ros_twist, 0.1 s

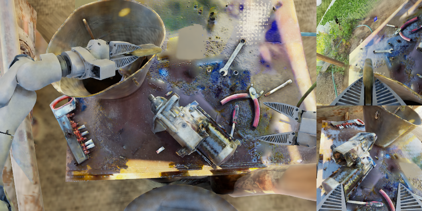R 537 -197 268, 29 70 -66, 95 -13 28, 101. L 696 224 357, 54 -66 -52, -69 1 -73, 12. Camera 257 89 1132, 32 6 -94, 11 -99 -2

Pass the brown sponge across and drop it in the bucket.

right_twist: {linear: {x: 0.000, y: 0.000, z: 0.000}, angular: {x: 0.00, y: 0.00, z: 0.00}}
right_gripper: {position: 0.102}
left_twist: {linear: {x: 0.022, y: 0.130, z: -0.078}, angular: {x: 0.00, y: 0.38, z: 0.40}}
left_gripper: {position: 0.000}
